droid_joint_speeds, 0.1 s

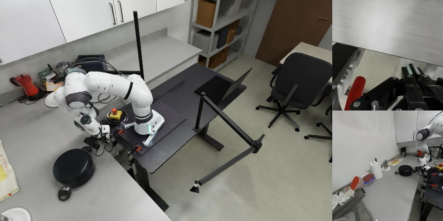R joints -21 57 -22 -122 -136 198 -89, 219 -193 -40, -20 3 -98, 19 -98 -7, 0. Camera 498 707 1187, -50 -48 -72, -70 72 0

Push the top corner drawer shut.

[-0.02, 0.07, -0.15, 0.17, 0.00, 0.03, 0.00, 1.00]
